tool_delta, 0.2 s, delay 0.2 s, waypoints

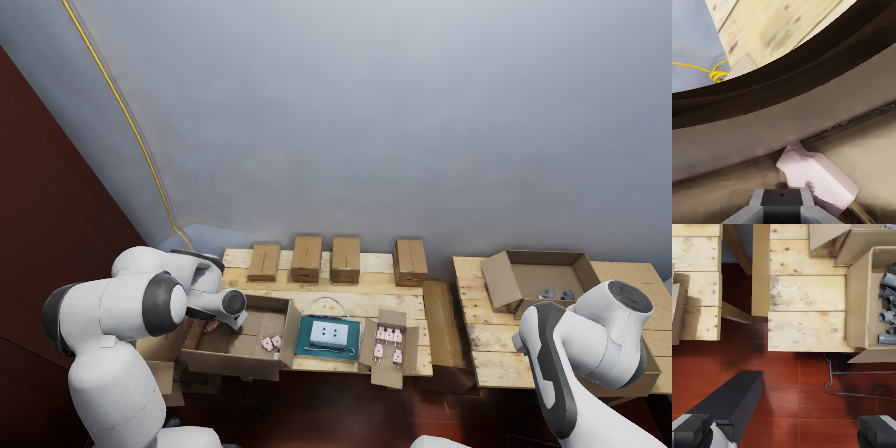R 501 809 274, -2 100 0, 100 2 -3, 78. L -426 1101 526, -49 81 33, 69 59 -42, 0. Camera 1140, 0 77 64, 100 0 0

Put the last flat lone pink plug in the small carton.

R500500500500500500500 L488533482497482479500
